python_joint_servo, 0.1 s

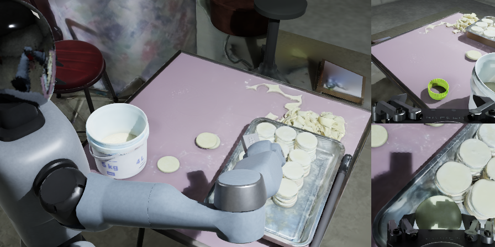R joints -129 -37 75 94 70 -26 -30, 519 -199 89, 19 40 -90, 91 -42 1, 74. L joints 130 -51 -110 -123 -52 34 51, 302 441 248, 75 -33 -57, -40 -92 0, 103. Camera -224 -858 1243, 46 58 -67, 78 -63 0
right.servo_j([-2.245, -0.650, 1.305, 1.639, 1.215, -0.451, -0.529])
right.gripper.move(0.074)
left.servo_j([2.271, -0.892, -1.912, -2.142, -0.912, 0.586, 0.895])
left.gripper.move(0.103)

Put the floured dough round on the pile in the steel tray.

right.servo_j([-2.345, -0.684, 1.296, 1.598, 1.217, -0.384, -0.472])
right.gripper.move(0.073)
